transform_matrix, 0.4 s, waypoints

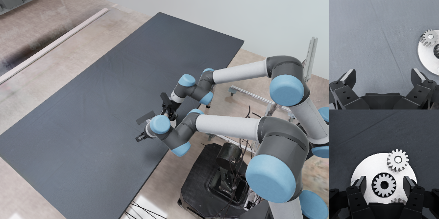R 752 120 66, 24 37 -90, 84 -54 0, 57. L 747 301 132, 42 -15 -90, -35 -94 0, 85. Camera 368 709 1081, 33 -50 -80, -84 -55 0
right matrix: 0.482 0.843 0.240 0.752 0.756 -0.538 0.372 0.120 0.442 0.002 -0.897 0.066; gripper: 0.057
left matrix: 0.839 -0.347 0.419 0.747 -0.313 -0.938 -0.151 0.301 0.445 -0.004 -0.895 0.132; gripper: 0.085

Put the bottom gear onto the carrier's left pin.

right matrix: 0.485 0.841 0.240 0.752 0.754 -0.541 0.372 0.120 0.443 0.000 -0.897 0.036
left matrix: 0.839 -0.350 0.416 0.746 -0.316 -0.937 -0.151 0.302 0.442 -0.005 -0.897 0.132
